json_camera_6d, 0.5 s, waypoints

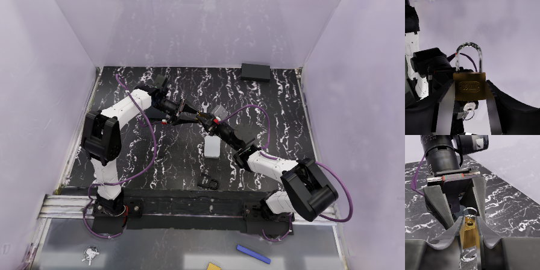R -9 -75 828, -77 -62 17, 64 -74 19, 14. L -23 -70 868, 85 42 31, 30 -88 37, 36. Camera 929, 0 -46 -89
{"right": {"position": [-0.009, -0.075, 0.828], "rotation": [-0.012, -0.255, -0.967, 0.644, -0.742, 0.188], "gripper": 0.014}, "left": {"position": [-0.023, -0.070, 0.868], "rotation": [-0.427, 0.225, 0.876, 0.300, -0.878, 0.372], "gripper": 0.036}}

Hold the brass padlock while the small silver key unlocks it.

{"right": {"position": [-0.010, -0.077, 0.832], "rotation": [0.025, -0.354, -0.935, 0.370, -0.866, 0.337], "gripper": 0.000}, "left": {"position": [-0.025, -0.069, 0.869], "rotation": [-0.437, 0.234, 0.869, 0.297, -0.874, 0.385], "gripper": 0.000}}
